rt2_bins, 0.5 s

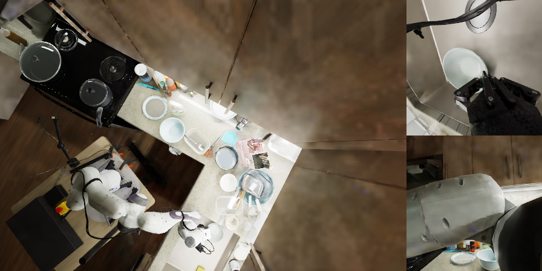R 294 -785 53, 16 -33 -93, -27 89 -36, 5. Camera 692 -266 1555, 4 4 -100, 76 -65 0

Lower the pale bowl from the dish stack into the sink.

0 127 132 137 128 128 128 139
